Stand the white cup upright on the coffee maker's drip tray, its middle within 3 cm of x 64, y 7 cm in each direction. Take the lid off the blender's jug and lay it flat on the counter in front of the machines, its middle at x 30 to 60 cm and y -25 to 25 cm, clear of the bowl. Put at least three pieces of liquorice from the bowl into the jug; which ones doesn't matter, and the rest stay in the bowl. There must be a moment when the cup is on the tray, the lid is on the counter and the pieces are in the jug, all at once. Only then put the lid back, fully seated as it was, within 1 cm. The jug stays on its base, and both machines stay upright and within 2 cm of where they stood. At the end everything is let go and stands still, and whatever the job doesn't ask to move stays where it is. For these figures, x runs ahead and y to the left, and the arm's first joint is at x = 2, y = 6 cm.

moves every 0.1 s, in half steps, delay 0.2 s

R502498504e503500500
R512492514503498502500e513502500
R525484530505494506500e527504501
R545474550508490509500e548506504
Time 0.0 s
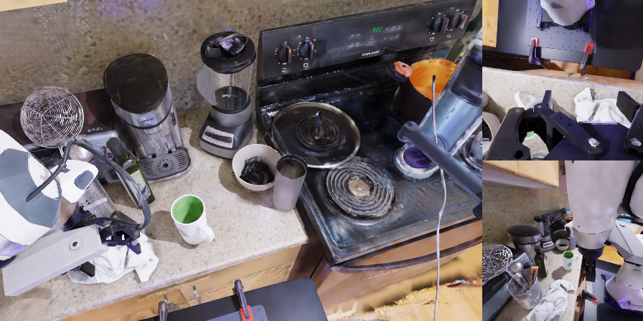C552 R444646302529595490410523463088e497557216

R561468565510484513500e568512504
R574468575513480515500e586518506
R584474578514478518500e601524507
R590484577513474520500e614532510
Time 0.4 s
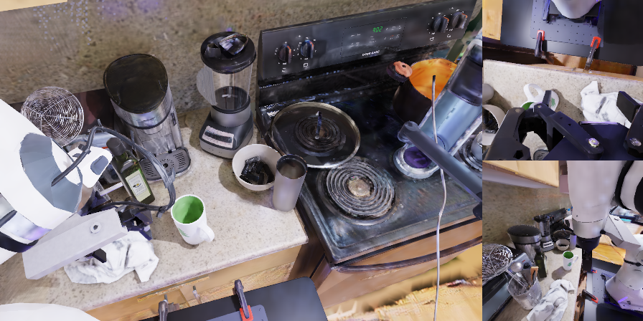C552 R450643309526596493411521461088e502557218

R591498575511470521500e623540517
R586514572510468523500e628546523
R578532566507466523500e631554530
R569550558504464524500e629560536
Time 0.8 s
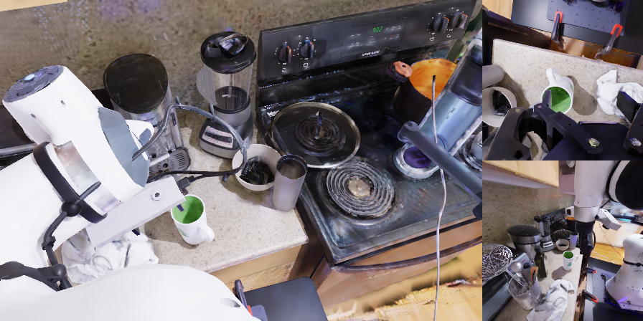C552 R464640322518598501414517453088e515560221

R555564550503462522500e624564543
R539574541501462521500e617568545
R523578533501462521500e606568546
R509576525500464520500e594566545
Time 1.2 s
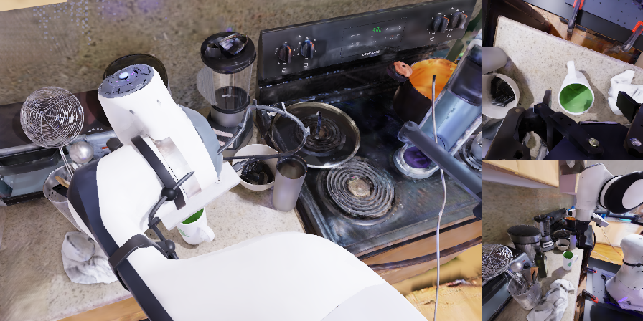C552 R477648332509600504420509440088e531566226

R499568517499468517500e581562540
R494556511501474516500e566554533
R491538508501480511500e548544522
R489518507503486510500e533532513
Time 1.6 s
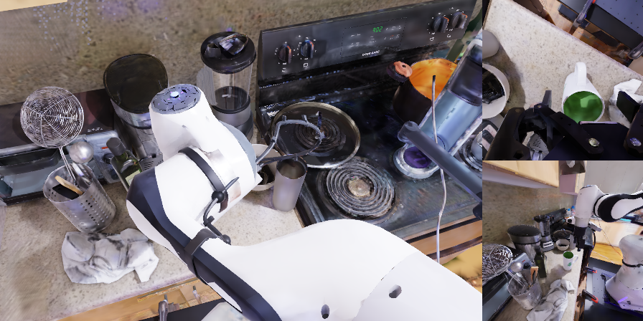C552 R481659335501600502430502429088e542573232

R492506507504490505500
R492500507504492505500
R494500508505494504500
R494500508505494504500
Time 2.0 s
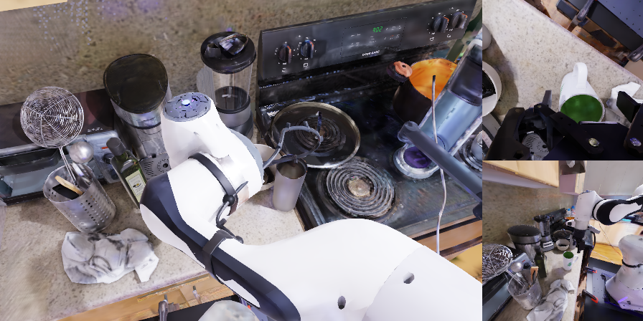C552 R480663336498600502433500426088e546576235

R495500506505496504500
R495500504
R496500502
hold
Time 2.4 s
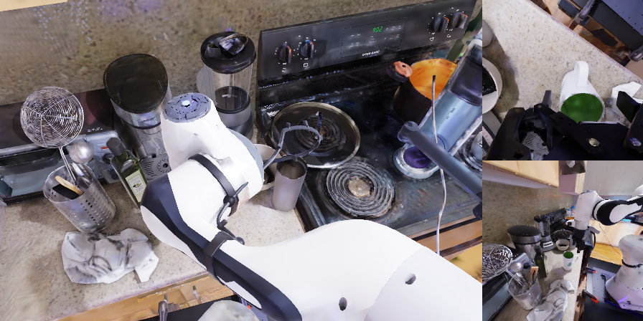C552 R480663336497600503434501425088e547577235

hold
hold
hold
hold
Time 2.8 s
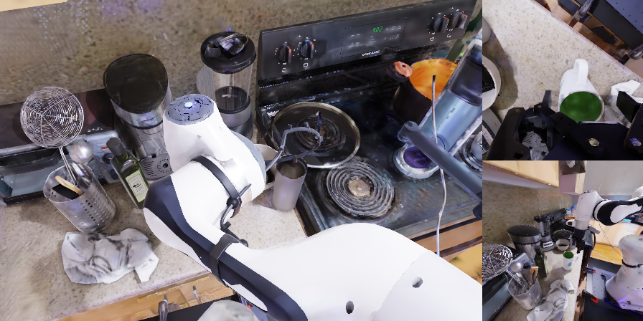C552 R479663336495600504435500424088e548578234

hold
R504530495500502500465
R507560488502502501465
R507586481502504504467
R509572479502506504478
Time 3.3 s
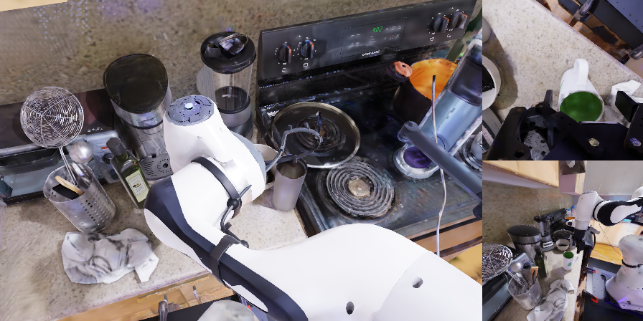C552 R479664336495600504435500424081e548579234

R509570482502504504484
R510562490503500502494
R511554493
R513550500502494501479e501498506
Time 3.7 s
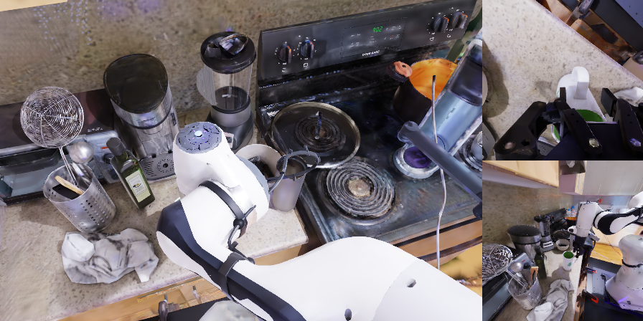C552 R479675334492600506436499423051e549580234

R515542507502490501479e504500511
R516538512503488502483
R512526517507480511487
R510516520511474516495
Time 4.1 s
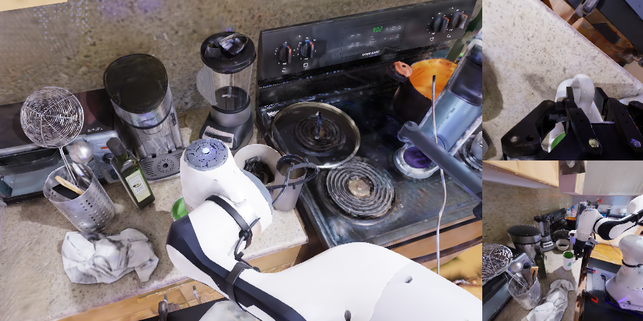C552 R480682334490599507439500421031e550581234

R509508517509478515500
R507500518511478521500
R507496521516476528500
R509496525519474535500e540602442
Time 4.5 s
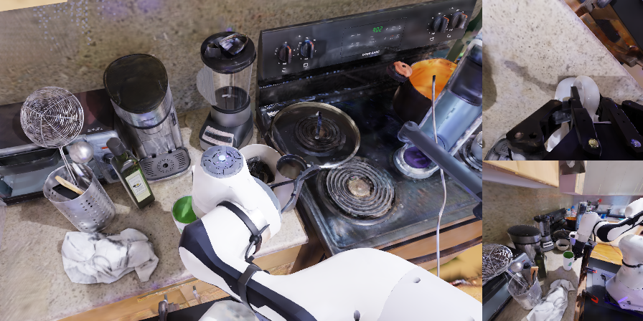C552 R479685336483598509450499414023e552584234

R509494525521474542500e542620436
R508492522516482532500
R507488518513490523500
R506486515509496512500
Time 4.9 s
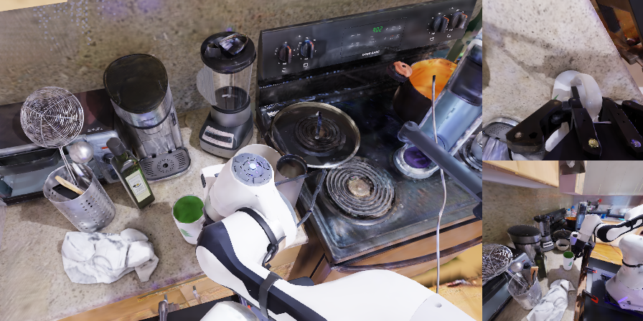C552 R479687337468594512462498407023e556593230

R507488511505500504500
R512492507
R514494505
R514494505
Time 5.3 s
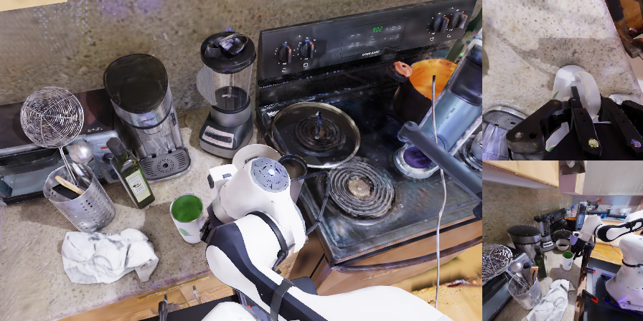C552 R478686339460591514466499406023e559600227

R514494505
R510496503
R507498501
R504498498
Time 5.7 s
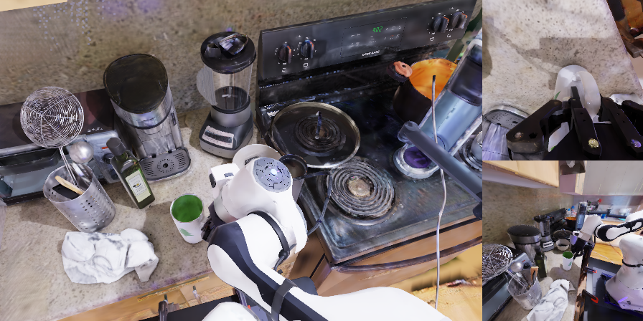C552 R479685339460591515465500406023e559601226

hold
hold
hold
hold
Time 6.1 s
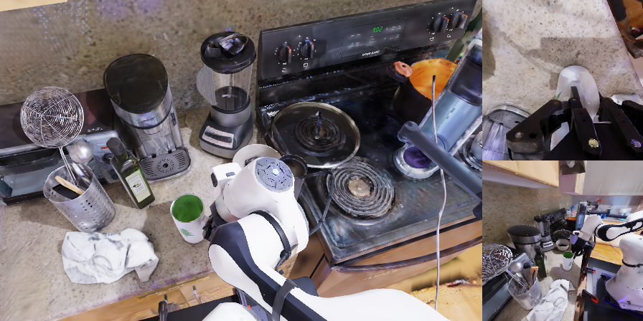C552 R480685340461591515465501406023e559601225

hold
hold
hold
R498500499499500502478
R498500499499500502478
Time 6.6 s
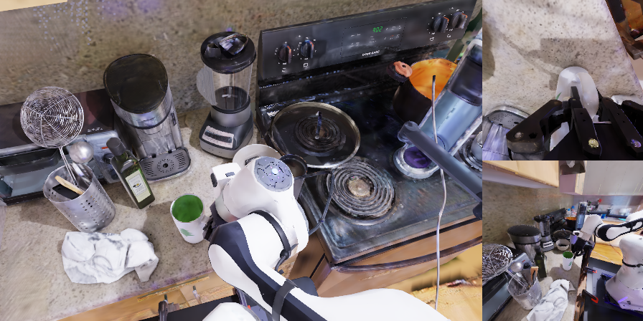C552 R480685339461591515465500406023e559601225

R498500499499500502481
R497500500499500502484
R497500500499500502484
R497500500499500502484
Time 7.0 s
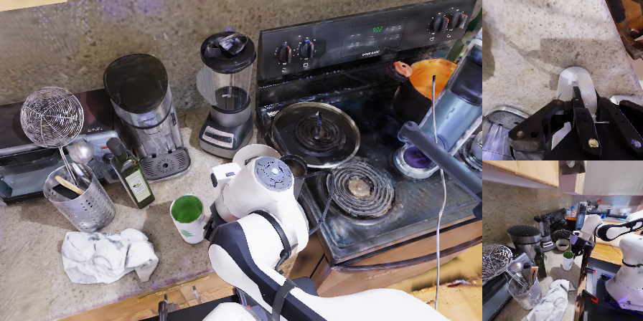C552 R480685339461591515465500406017e559601225

hold
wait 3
R492464514502504501490
R485426526502508501490
R473426555502520501490
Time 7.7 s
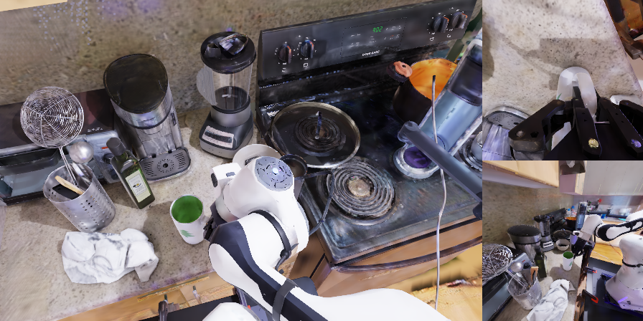C552 R480685339461591514465499406017e559601226

R464442579503528500490
R459466589501532498490
R451482599501534498490
R454492606502536497490e491432632
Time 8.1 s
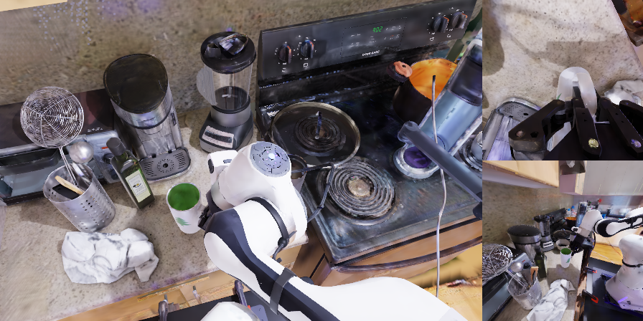C552 R477677344461590517458498409017e559599229

R462498605505536494490e482432625
R476502583505528494490
R481500574506524495490
R486498567508522496490
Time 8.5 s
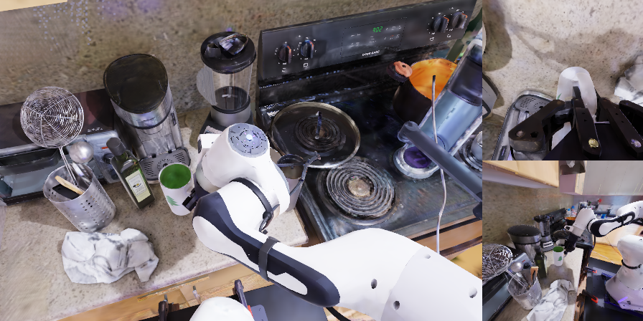C552 R470675355463591520445496417017e560593245

R487496563508520496490
R488496559508518496490
R487494553508516496490
R488494549511514496490
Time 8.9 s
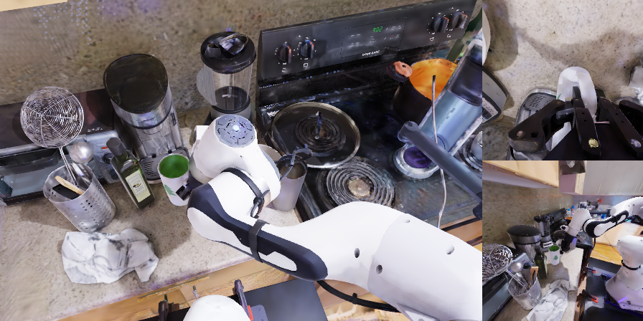C552 R468676362466591522437495422017e558589254

R489494547511512496490
R489494544511510496490
R490492543510510497490
R491492541510510497490
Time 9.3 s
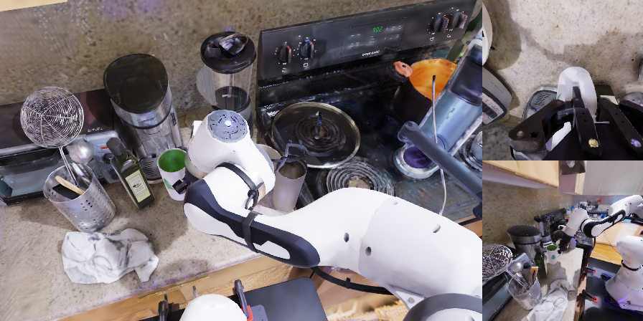C552 R466676365467591524433496426017e556586258

R492492537510508497490
R494492531510506497490
R495492526511504499490
R496492525511504499490
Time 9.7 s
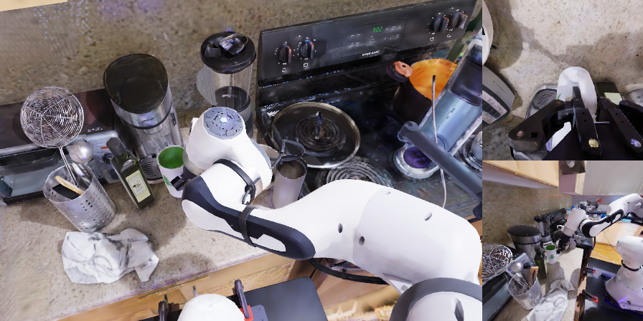C552 R465676368468592524431496428017e555585261

R496492525511504499490
R496492525511504499490
R495492519510502497490
R497496513
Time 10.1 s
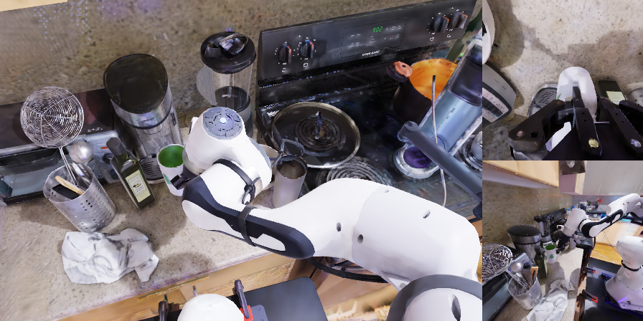C552 R465676369469591526431497428017e555585262

R499498507
hold
hold
hold
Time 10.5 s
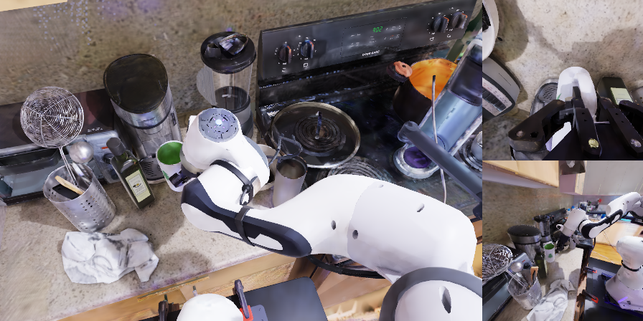C552 R465675371470591530430500429017e553583263

hold
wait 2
R478500518
R457500540
R438502558500500503490
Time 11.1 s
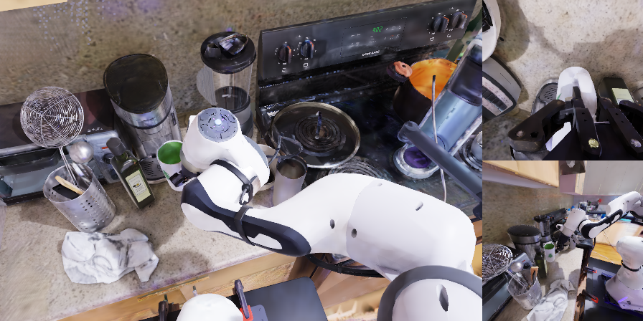C552 R465675371470591530430501429017e553582264

R428504573
R434504575
R445502571
R467500553
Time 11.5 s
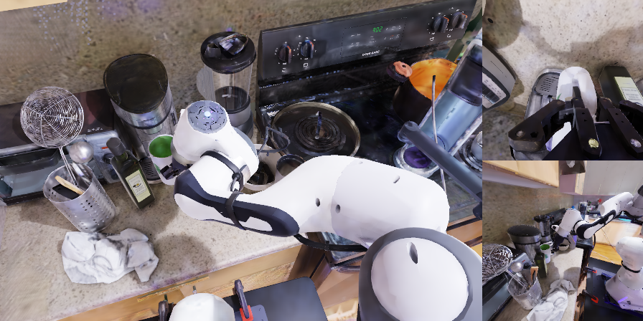C552 R456676378468590530430499428017e551583273

R480502545
R489506540
R493508538
R492508534
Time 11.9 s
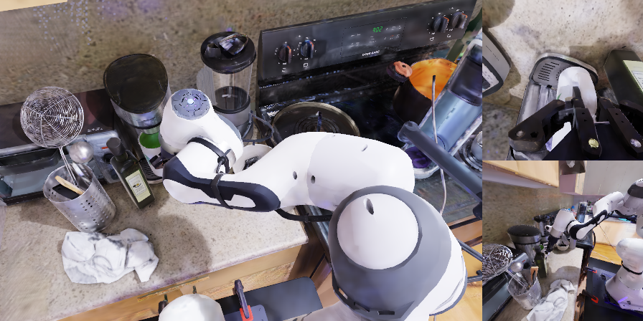C552 R450676385468590529430499428017e546583284

R491506531
R492502524
R494504518
R496508515
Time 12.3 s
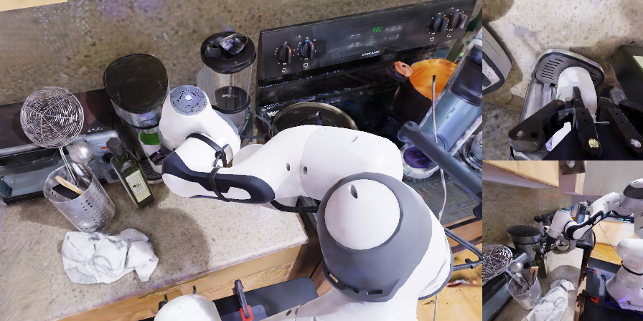C552 R448678389469590529430499428017e544584288

R497512513
R499512512
R498508509
R498502509
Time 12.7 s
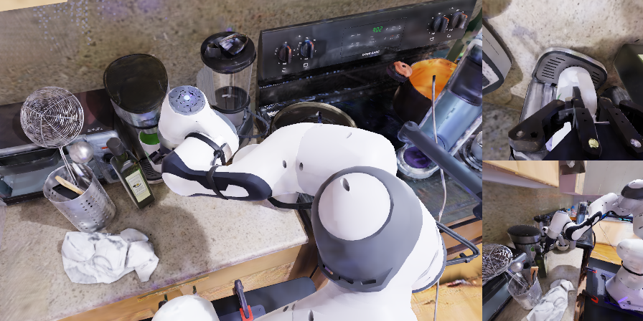C552 R448680391469590530430499428017e543584290

R501502506
R502502504
R500502503
hold
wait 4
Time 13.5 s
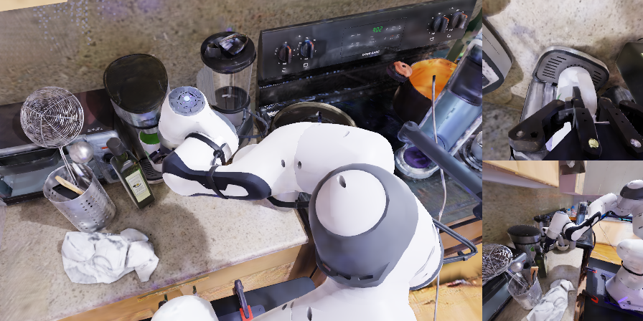C552 R448680392469590530430500429017e543584291

R501502498500500500523
R501502498500500500523
R501502498500500500523
R502504497500500500514
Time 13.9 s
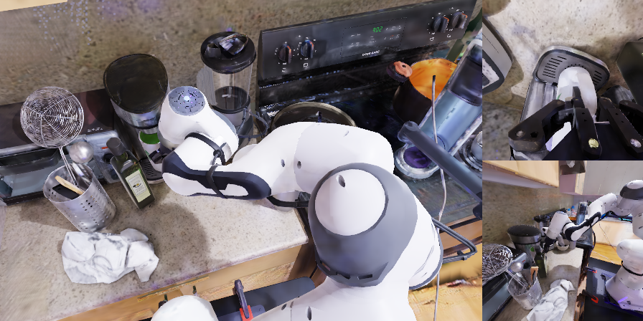C552 R447680392469590530430500429022e543584291

R502504497
R502504497
R501504496
R501502496
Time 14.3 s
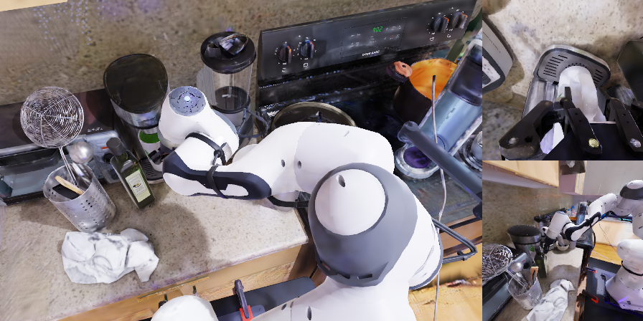C552 R448680392469590531430500429040e543584291

R499502494
R498502496
R498502496
R498502496
R517488478
R537474458
R557458443
R553462448
R568444444502498501500
R578428442500498503500
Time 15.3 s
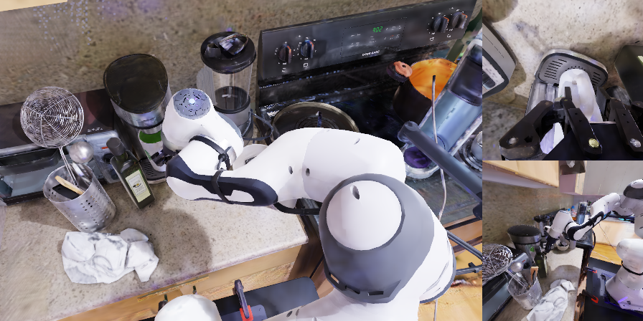C552 R451677389468589532429500430040e546584285

R585400459507500508508
R588380474511500511508
R583372491513500515512
R577370499514500518506
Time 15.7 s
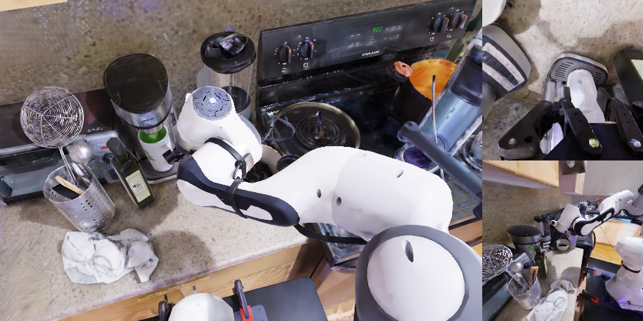C552 R462666385468587537427502432045e551582271

R567370511515500519510
R563370521517500521505
R558372540517500521507
R557374554517500521500
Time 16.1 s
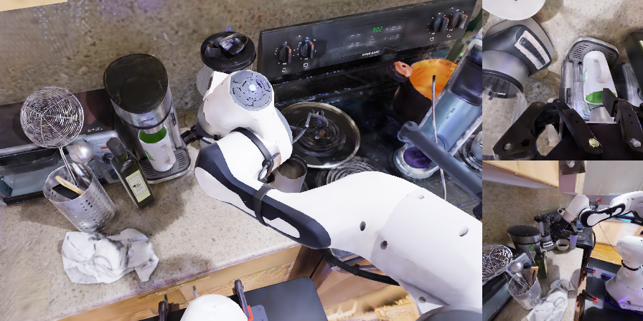C552 R474647388463580548423503436057e556587256

R552380570517500518500
R546384581517500518500
R535390595518498519500
R526392606518498519500
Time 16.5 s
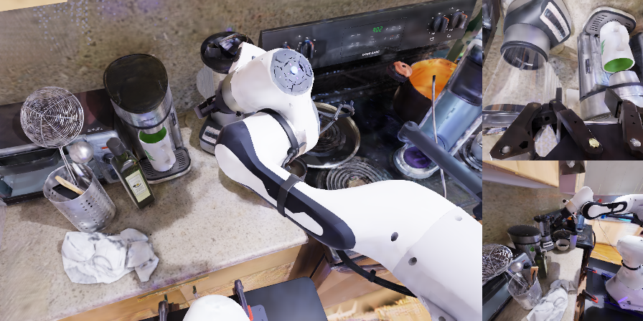C552 R484630397458570558420502440062e560592254

R524394617521498519500
R524398622521498519500
R516428591515496514500
R507456556508494509500
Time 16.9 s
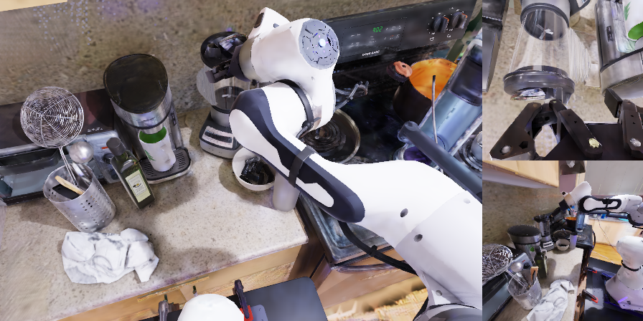C552 R490615412455560566417501444062e561595261

R500476526505494504500
R498484509503494502500
R498486503503492500500
R498488503503494500500
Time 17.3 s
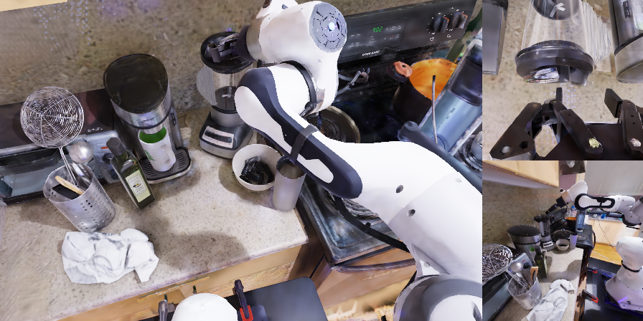C552 R492609421453555569417499444062e560597268

R496490502
R494492501
R496496499
R497496498
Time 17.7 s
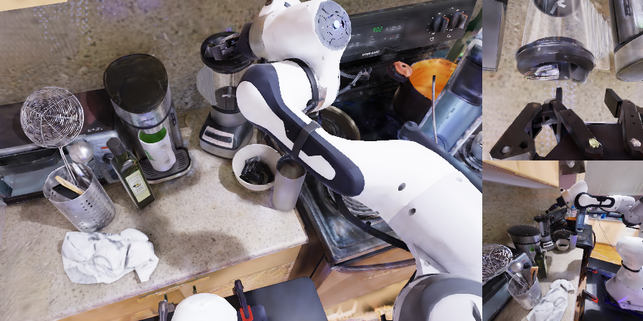C552 R492608421452555568418499443062e560597268

hold
hold
hold
hold
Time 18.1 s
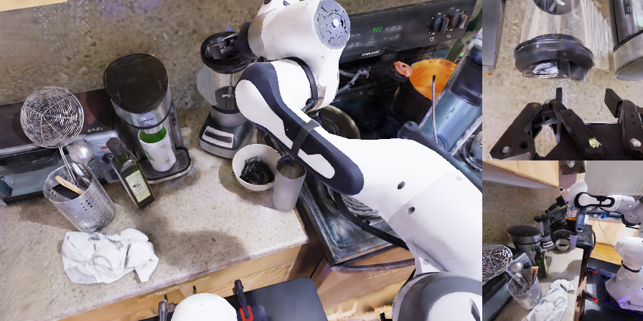C552 R491607422451554568419500442062e560597269

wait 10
R487514520500500500495
R471528541500500500495
R461536553
R457538565
R460532568
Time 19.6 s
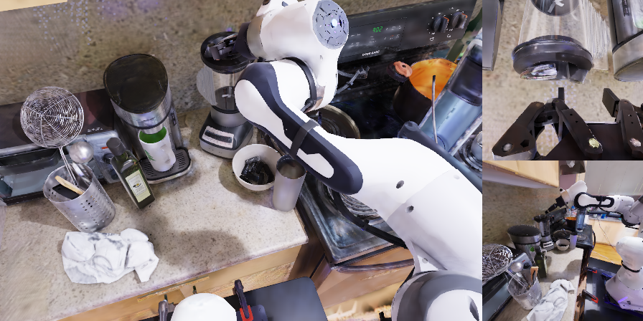C552 R490609422450555567419499441057e560597270

R471526564504504498500
R482520557505506496500
R491514548505508496500
R495512542506508495500
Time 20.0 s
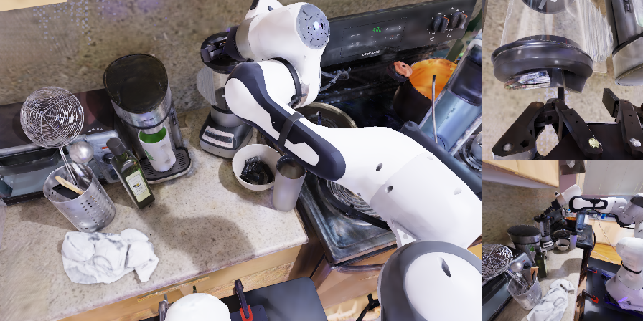C552 R483615428448555565421496439057e558598278

R497512536505508494500
R497512533505508494500
R496512535504508495500
R496512535505508496500
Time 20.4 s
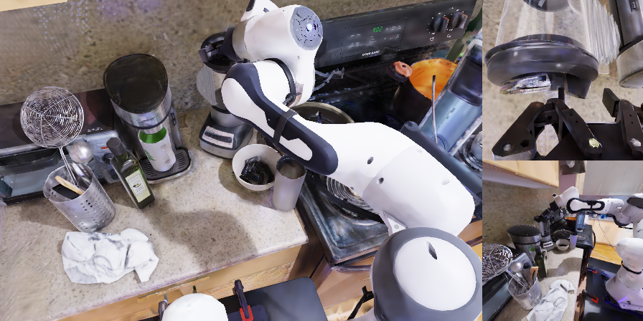C552 R482617431448555565421497439057e557599281

R496510535505508496500
R498506529505508496500
R500502526505508496500
R503498522505508496500
